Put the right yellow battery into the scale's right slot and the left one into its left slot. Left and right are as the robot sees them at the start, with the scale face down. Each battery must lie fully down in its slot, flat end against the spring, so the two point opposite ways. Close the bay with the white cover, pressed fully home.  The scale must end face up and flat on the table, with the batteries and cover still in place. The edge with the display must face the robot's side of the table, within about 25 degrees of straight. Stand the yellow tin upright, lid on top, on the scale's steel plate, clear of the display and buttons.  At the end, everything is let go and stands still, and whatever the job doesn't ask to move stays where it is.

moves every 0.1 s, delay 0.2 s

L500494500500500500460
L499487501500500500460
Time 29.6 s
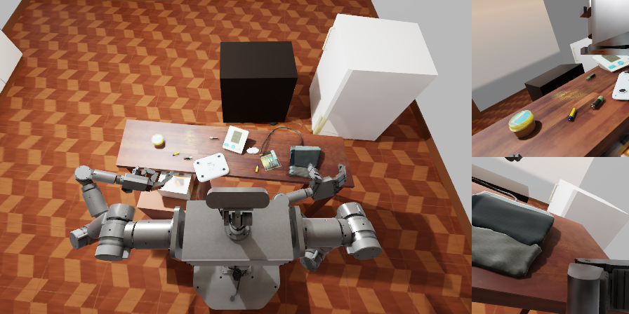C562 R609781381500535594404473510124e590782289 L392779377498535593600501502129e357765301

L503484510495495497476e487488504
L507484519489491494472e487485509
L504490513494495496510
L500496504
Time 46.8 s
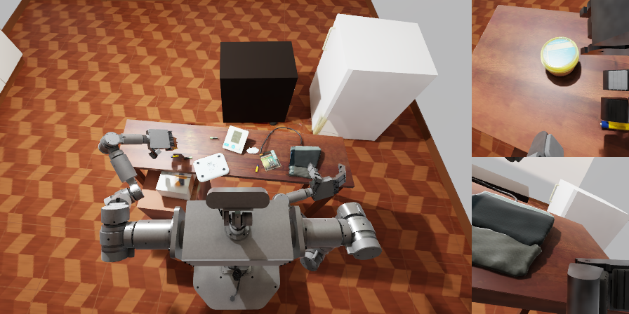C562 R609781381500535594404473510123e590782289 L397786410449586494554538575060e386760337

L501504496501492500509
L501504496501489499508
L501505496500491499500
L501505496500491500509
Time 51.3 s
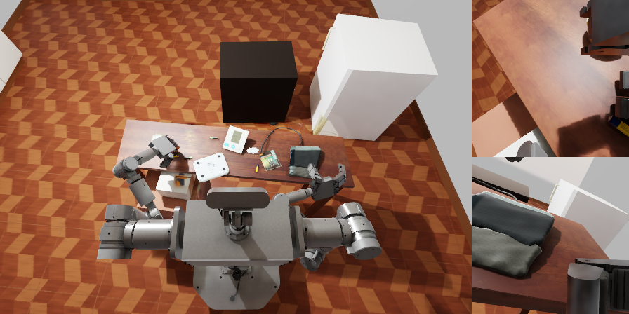C562 R609781381500535594404473510123e590782289 L401799404461587469505535593090e405776317

L500503500
L500503500
L500500500
L500500500
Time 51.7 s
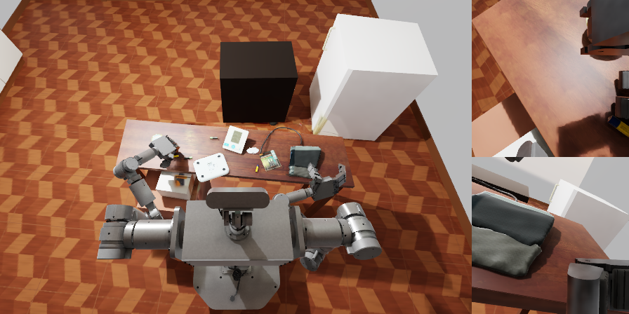C562 R609781381500535594404473510123e590782289 L401799404461587470506535594090e405776316

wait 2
L501499497
L502498494
L504500492
L504501490
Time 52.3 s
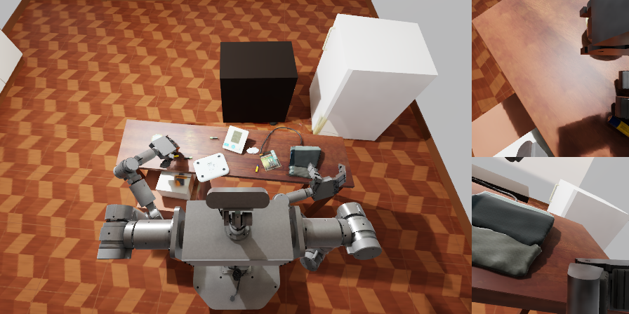C562 R609781381500535594404473510123e590782289 L401799403461587470505535594090e406776315

L504501489
L505501489
L505500489
L504500490
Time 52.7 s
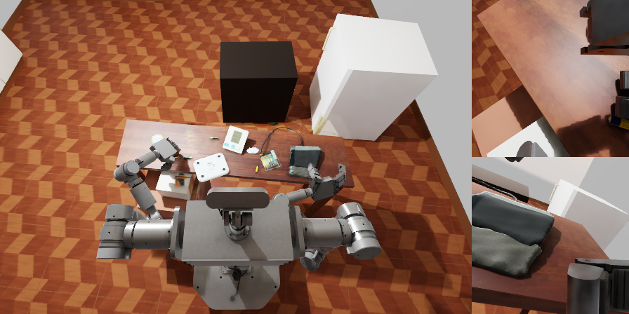C562 R609781381500535594404473510123e590782289 L403799399461587470505535594090e407777312

L503501492
L503501494
L501497498
L499493502
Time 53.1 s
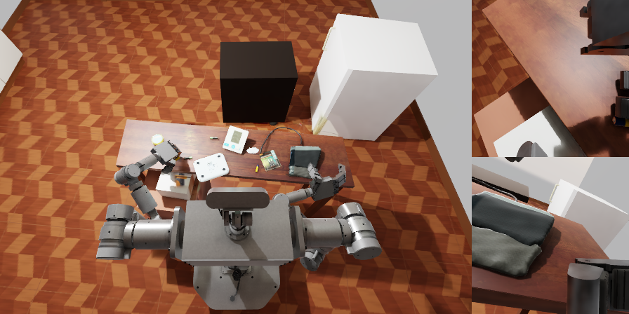C562 R609781381500535594404473510123e590782289 L404799396460587470505535594091e408778310

L499485502
L500478501
L500476501500500500467
L500475500500500500467
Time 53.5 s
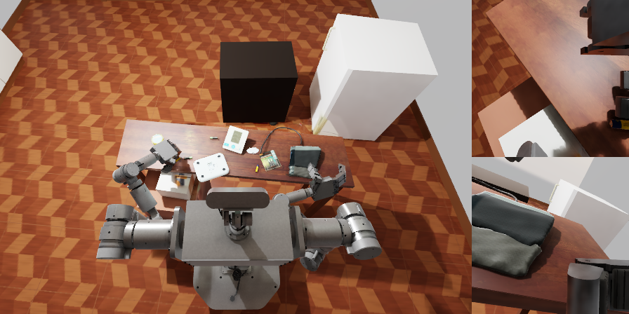C562 R609781381500535594404473510123e590782289 L405793396461587469506535593091e407777313

L499485500501500500509
L499497501
hold
hold
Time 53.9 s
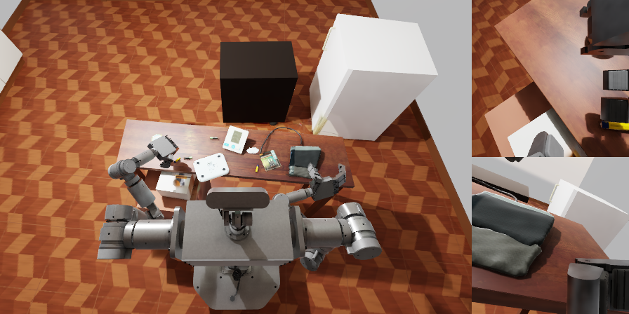C562 R609781381500535594404473510123e590782289 L405787396462587470505535594056e406775318

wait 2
L501502500499502500500e499499501
L503507501499506499500e498499502
L505511503499511496500e496499503
L507515505500514493500e495498504
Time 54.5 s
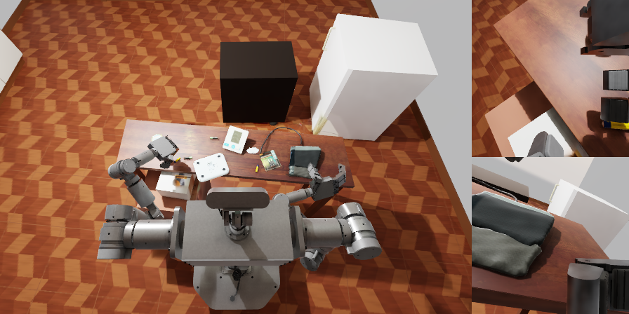C562 R609781381500535594404473510123e590782289 L405788396461587471510535593056e405775318

L509516506502516491500e494498504
L511515506503518489500e492498505
L511512508506517487500e492497507
L510508509508514486500e493497506
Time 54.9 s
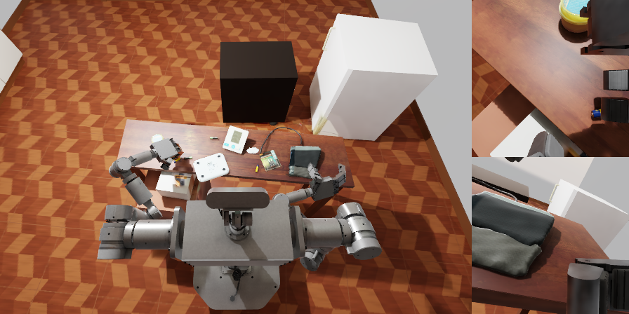C562 R609781381500535594404473510123e590782289 L409795399466592483537530588056e403775320

L509503510510511485500e492497505
L506499510511508485500e492497505
L504497509510505487500e494498505
L502496507508503491500e495498504
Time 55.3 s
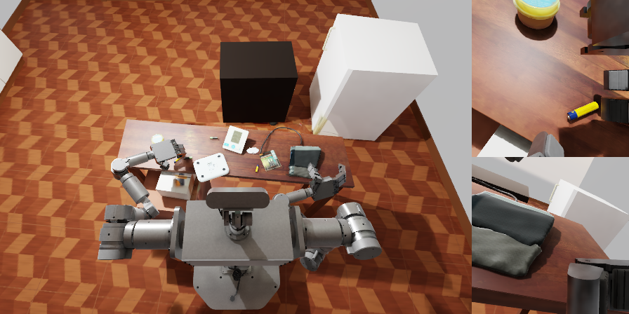C562 R609781381500535594404473510123e590782289 L412798403482598500555510583056e400774322

L501497504504502495500e497499502
L500499502e498499501
hold
hold
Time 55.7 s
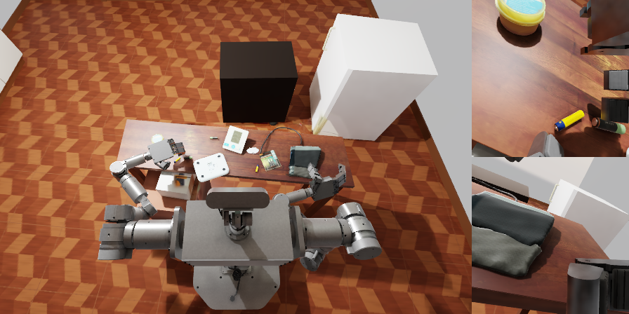C562 R609781381500535594404473510123e590782289 L413797405494599511559495580056e398773323

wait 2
L502507503e501500500
L506522507e501500500
L507525506e501500500
L503513502e501500500
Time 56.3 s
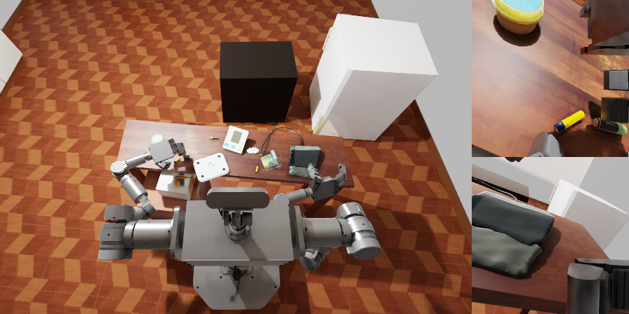C562 R609781381500535594404473510123e590782289 L414801407494599511560495580056e398773323

L500502500
hold
hold
hold
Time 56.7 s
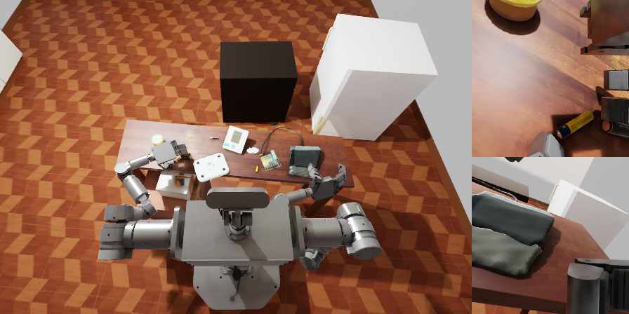C562 R609781381500535594404473510123e590782289 L414804407494599511560495580056e398773323

L500501501
L501502501
L501502500
L501502501
L501503501500501500500
L501503500
L500502501
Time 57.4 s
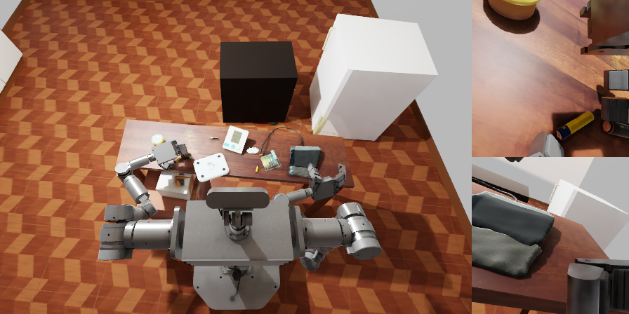C562 R609781381500535594404473510123e590782289 L415805408494599511560495580056e398773323

L500502501
L500502500
L500503500
L500503500
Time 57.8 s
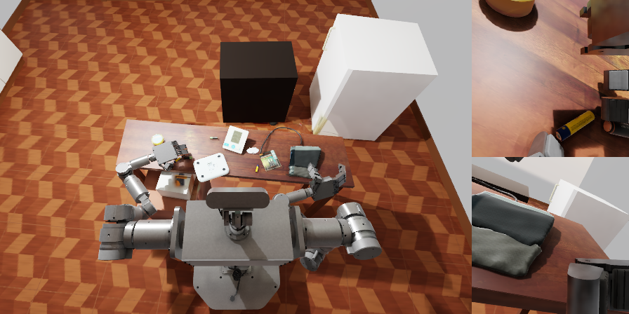C562 R609781381500535594404473510123e590782289 L415806408494599511561495579056e398772324

L500500500
L500500500
L500500500
L500499500
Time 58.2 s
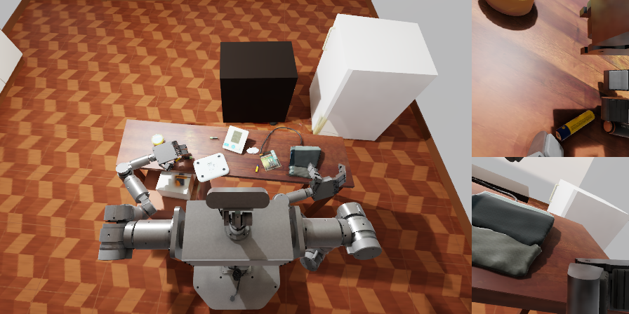C562 R609781381500535594404473510123e590782289 L415806408494599511561495579056e398772324

hold
hold
hold
L499501499500499500496
